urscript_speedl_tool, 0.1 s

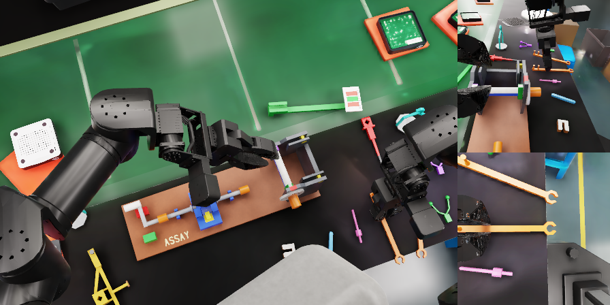R 362 1129 186, 9 97 -24, -95 1 -31, 9. L 84 954 276, 74 67 -3, -66 72 -23, 27. Camera 1142, 0 96 29, 100 0 0

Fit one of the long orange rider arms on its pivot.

speedl(in_tool([0.013, -0.002, -0.049, 0.00, 0.00, 0.00]), a=5) # right
rq_move(255) # right
speedl(in_tool([0.000, 0.000, 0.000, 0.00, 0.00, 0.00]), a=5) # left
rq_move(181) # left
